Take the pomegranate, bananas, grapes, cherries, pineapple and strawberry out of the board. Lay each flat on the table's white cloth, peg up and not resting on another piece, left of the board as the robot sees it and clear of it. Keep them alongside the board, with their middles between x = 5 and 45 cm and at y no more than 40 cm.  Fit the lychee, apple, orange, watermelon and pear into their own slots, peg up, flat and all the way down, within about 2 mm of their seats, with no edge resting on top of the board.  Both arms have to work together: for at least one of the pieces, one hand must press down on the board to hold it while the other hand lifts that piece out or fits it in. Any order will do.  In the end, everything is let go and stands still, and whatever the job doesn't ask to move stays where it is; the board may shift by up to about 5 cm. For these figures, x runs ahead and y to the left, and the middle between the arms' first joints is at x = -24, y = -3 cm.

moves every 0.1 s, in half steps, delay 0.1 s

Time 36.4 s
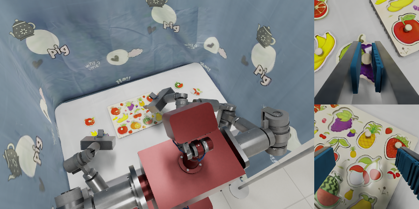C558 R492758414450578537560501580071e590720381 L433763362499579562600500503011e455744272

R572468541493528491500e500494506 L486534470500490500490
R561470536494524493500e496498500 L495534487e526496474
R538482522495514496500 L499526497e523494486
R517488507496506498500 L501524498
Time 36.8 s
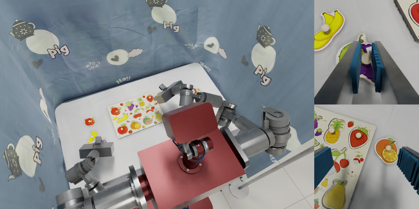C558 R506752423463583541574500567073e590719383 L430769356494578562600500509011e459744262

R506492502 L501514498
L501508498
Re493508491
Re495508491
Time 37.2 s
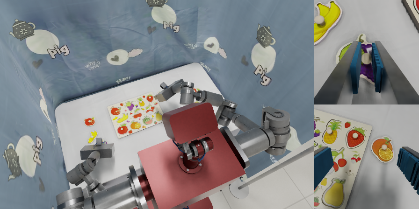C558 R507750423463583541575500566073e590718383 L430771356494579561600500509011e461744261

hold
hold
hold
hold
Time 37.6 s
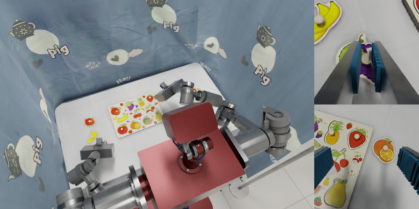C558 R507750423463583541575501566073e590719383 L430772356494579561600500509011e461744261

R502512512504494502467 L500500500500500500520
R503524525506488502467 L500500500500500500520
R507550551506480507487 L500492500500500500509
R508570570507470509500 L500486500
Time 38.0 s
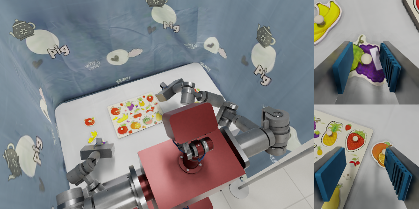C558 R506753426458581541570500572043e593720383 L430771356494579561600500509030e460744261

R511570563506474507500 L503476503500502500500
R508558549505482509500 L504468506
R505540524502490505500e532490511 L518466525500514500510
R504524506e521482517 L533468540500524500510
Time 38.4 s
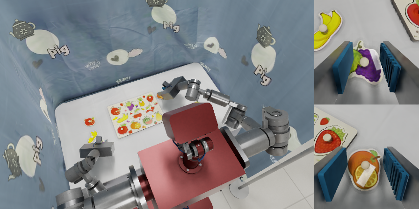C558 R508767438447577536557501582041e604722383 L431766357496579561600500506034e459744266

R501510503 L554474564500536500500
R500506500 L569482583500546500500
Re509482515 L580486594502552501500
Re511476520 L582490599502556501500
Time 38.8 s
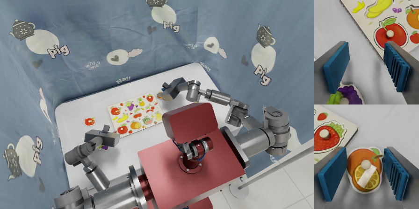C558 R508770438447577535556501583041e606720384 L443762371514579559597500478040e452742281

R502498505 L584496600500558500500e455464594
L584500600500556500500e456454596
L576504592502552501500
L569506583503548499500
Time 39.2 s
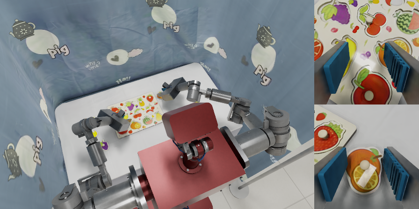C558 R508769439447577535556501583041e608717387 L462763392538579548579499439040e445734301

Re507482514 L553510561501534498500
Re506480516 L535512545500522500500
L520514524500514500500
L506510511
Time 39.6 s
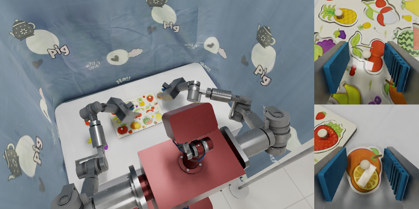C558 R508770439447577535556501583041e608716388 L472766404548579538562499422040e442724313

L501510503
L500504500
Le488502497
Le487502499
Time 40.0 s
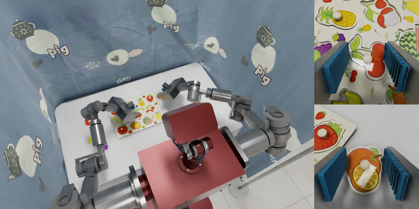C558 R508770439447577535556501583041e608716388 L473768404549579537561499421040e442723314

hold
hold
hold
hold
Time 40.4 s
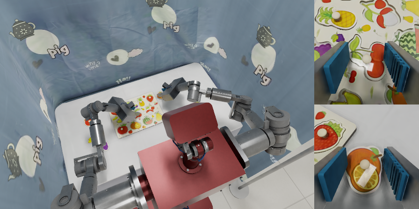C558 R508770439447577535556501583041e608715388 L473768404549579537561499421040e440724314

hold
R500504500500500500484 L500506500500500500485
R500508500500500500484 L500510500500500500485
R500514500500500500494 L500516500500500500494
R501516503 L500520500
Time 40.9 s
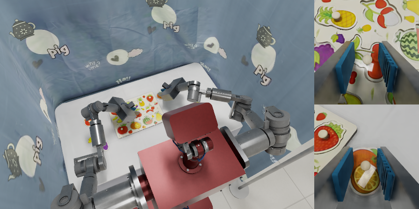C558 R508770439446577535556501583026e608716388 L473768405549579538561500421027e440724314

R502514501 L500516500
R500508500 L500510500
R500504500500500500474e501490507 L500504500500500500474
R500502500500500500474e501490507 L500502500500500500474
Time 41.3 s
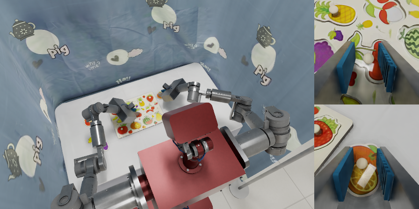C558 R508773439447577536556501583019e609716388 L473771405549579538561500421018e440724314

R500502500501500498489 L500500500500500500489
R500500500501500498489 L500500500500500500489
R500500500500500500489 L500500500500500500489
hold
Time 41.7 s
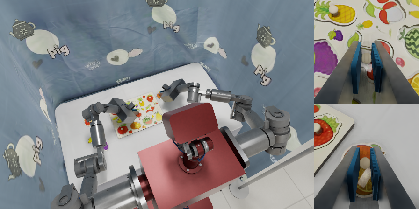C558 R508773439447577536556501583012e609715388 L473771405549579538561500421011e440724314

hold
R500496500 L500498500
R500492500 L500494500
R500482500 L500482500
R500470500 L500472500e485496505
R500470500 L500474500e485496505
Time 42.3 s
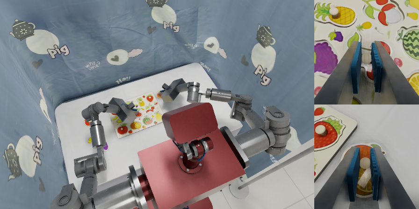C558 R508771438447577535556500583012e609714389 L473769405549578538561499421011e440724314

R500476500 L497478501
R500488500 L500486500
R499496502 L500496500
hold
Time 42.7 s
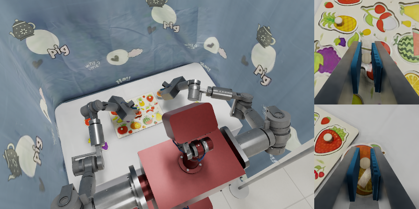C558 R508767438447577535556500583012e609713390 L473765405550578538561499421011e438723314

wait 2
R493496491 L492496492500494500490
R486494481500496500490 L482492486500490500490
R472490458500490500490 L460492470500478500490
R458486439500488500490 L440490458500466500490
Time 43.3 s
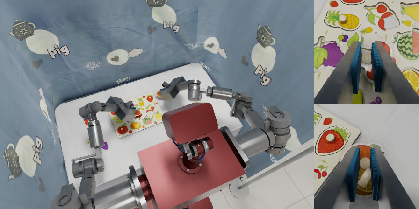C558 R507766436447577535555500584012e608713390 L470763403547578541566500425011e438726311

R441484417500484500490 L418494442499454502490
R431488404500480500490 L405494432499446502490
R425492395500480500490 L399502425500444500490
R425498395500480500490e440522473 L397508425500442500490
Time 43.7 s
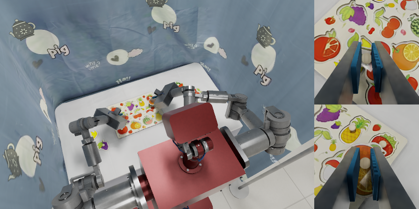C558 R494763418442577528544501590012e601714389 L452761391529578555588500453011e438737297

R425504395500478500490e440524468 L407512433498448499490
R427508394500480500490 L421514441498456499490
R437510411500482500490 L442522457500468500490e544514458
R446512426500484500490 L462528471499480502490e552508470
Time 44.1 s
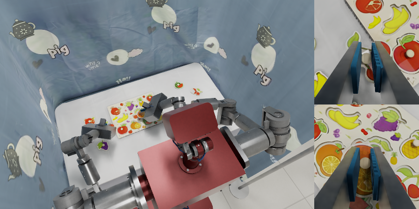C558 R478763396439577519530500595012e588717384 L433764378508579561599500488011e440743283

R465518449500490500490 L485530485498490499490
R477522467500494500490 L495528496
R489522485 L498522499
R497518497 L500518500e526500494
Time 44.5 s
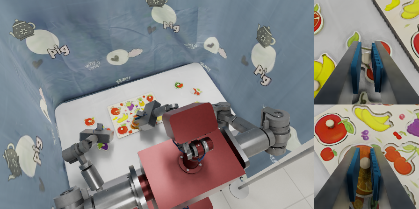C558 R472767387438577515524500597012e583718380 L429769375503579561600500494011e446744278

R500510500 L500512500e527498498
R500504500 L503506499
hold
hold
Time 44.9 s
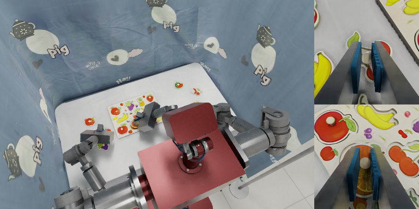C558 R471769387438577515524501597012e582719379 L430771375504579561600500494011e449744278

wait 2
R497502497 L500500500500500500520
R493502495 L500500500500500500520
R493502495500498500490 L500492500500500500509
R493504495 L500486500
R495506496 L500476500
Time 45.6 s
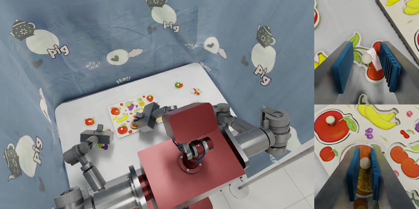C558 R471770386438577515523500597012e582719379 L430771374504579561600500494030e449744278

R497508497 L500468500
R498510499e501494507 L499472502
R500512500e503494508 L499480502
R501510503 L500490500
